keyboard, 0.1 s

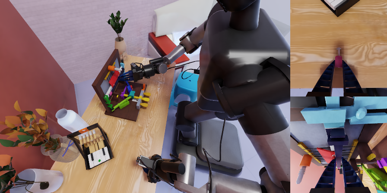R -171 596 553, -95 2 -31, 2 100 -2, 15. L -5 758 57, -55 82 16, 26 -1 96, 19. Camera 796, -1 83 56, 100 1 0

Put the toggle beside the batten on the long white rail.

R> x15 L> a5 f1 w14 i1 l1 x19
